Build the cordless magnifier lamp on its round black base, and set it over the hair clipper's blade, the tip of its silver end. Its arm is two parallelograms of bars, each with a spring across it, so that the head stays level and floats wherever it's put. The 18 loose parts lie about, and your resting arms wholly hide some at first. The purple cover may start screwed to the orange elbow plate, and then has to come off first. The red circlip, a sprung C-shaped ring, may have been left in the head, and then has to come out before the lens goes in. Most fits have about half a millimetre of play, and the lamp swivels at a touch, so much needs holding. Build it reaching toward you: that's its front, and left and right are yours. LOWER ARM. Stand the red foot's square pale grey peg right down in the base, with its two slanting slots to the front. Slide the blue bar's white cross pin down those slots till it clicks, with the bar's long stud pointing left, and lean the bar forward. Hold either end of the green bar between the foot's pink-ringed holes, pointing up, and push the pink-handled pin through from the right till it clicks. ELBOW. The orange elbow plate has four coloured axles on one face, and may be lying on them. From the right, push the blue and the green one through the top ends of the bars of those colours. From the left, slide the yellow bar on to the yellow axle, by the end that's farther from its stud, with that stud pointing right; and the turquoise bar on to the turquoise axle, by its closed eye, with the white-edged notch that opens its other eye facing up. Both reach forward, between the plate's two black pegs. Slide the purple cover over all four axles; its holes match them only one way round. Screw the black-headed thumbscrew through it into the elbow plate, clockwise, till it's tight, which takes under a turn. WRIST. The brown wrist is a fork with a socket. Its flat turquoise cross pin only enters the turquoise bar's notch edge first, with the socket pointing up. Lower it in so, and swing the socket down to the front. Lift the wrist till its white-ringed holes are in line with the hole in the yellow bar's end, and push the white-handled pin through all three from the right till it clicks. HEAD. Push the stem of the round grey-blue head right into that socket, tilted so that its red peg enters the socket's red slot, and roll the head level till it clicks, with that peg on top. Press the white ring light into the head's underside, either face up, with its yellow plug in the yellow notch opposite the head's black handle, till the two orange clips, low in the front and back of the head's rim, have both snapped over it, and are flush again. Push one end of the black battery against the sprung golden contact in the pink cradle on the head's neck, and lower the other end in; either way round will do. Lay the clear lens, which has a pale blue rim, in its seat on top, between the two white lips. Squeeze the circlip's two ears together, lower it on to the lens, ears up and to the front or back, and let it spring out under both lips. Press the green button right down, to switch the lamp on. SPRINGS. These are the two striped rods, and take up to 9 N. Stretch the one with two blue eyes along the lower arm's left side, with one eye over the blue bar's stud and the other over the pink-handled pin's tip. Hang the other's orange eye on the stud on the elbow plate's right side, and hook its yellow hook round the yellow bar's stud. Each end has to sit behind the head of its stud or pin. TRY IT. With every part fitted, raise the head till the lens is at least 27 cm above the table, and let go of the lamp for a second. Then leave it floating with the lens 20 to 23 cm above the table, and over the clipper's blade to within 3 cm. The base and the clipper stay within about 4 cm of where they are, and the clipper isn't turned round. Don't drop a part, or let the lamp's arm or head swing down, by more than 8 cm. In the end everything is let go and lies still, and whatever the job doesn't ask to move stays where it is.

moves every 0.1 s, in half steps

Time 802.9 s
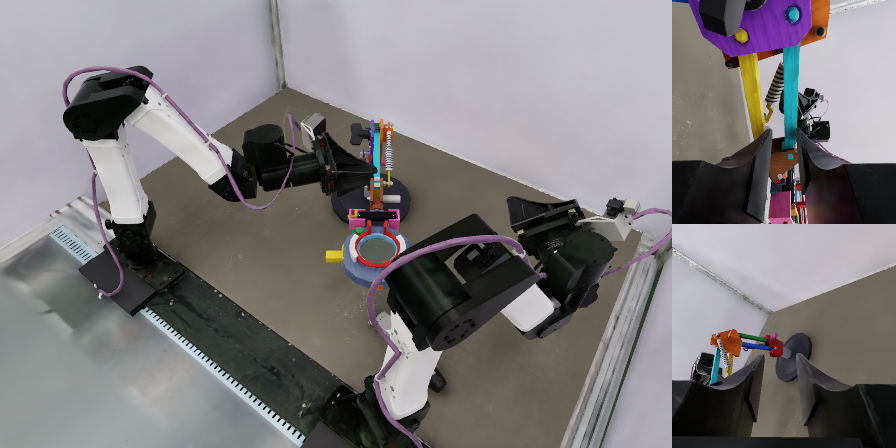C547 R579639392504496600560580501034 L511635412597496525502402478026

L435492487502506498500
L432492482502512498500
L437490481503516496500
L455488481503516496500
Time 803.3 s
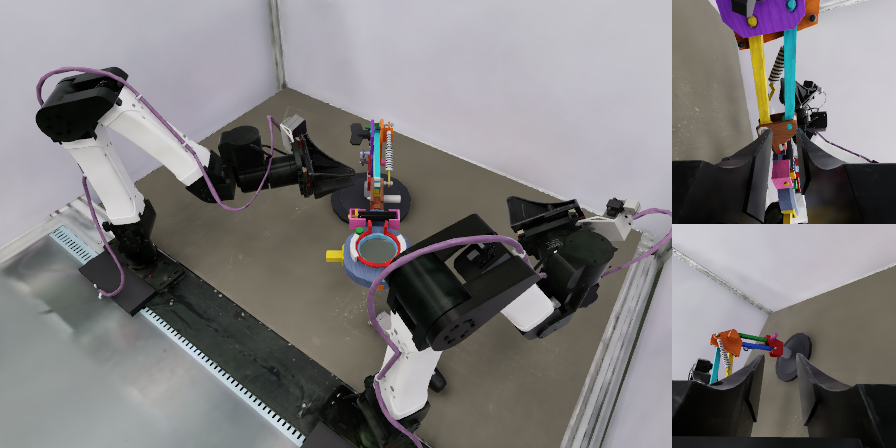C547 R579639392504496600560580501034 L501635411597496523501402478026

L465492481502518498500
L469494480502520498500
L470498478502520500500
L471496480500520500500
